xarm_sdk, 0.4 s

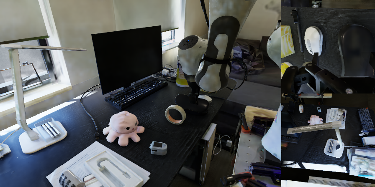R 336 -167 101, -5 -55 -84, 4 84 -55, 87. Camera 155 610 496, 50 -74 -44, -84 -54 -5
arm.set_servo_cartesian([336.0, -167.2, 100.5, -146.8, -1.0, 176.7])
arm.set_gripper_position(848)

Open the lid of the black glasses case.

arm.set_servo_cartesian([345.2, -178.1, 110.8, -173.1, -1.4, 178.7])
